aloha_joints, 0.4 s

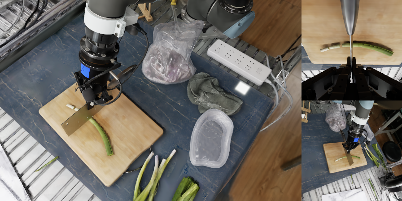R joints -12 -87 109 -131 -88 -185, 604 -13 106, 35 -3 -94, 10 100 0, 3. Camera 793 317 754, -41 -27 -87, -60 80 4
[-0.216, -1.523, 1.909, -2.282, -1.544, -3.222, 0.04]

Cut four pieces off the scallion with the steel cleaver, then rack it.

[-0.217, -1.520, 1.921, -2.295, -1.545, -3.222, 0.00]
